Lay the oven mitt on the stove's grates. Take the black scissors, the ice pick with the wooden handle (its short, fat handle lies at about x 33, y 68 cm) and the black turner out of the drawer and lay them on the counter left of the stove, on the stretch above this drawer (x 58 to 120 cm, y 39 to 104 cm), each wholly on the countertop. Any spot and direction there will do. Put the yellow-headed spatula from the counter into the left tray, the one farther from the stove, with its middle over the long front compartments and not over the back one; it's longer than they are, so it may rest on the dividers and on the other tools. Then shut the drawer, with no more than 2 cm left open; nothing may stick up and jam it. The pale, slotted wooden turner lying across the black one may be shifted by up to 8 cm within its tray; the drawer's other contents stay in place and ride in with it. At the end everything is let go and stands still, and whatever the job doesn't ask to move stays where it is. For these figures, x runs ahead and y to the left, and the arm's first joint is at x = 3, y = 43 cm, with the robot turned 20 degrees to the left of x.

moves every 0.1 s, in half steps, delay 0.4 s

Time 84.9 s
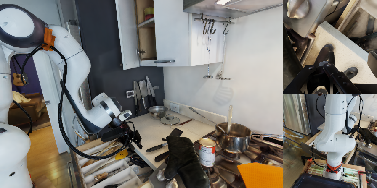C515 R484621414547588496422543545053e410476362

R404512462496520520500
R398524465497522523500
R397534466498522525500
R404536467498520525500
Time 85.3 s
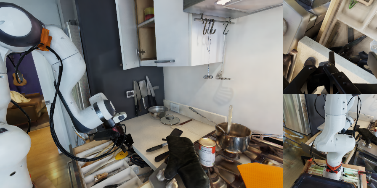C515 R472625413537593494423534554053e408475361

R411548468499520527500
R415560468499522527500
R427562469498518525500
R435572468498518525500
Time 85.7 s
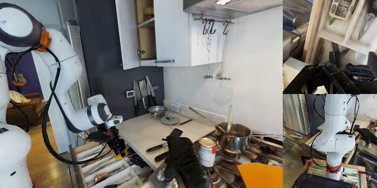C515 R460629412525596493428524565053e406475362

R443574466498518525500
R452572467499516522500
R464554468497510517500
R471546469496506515500
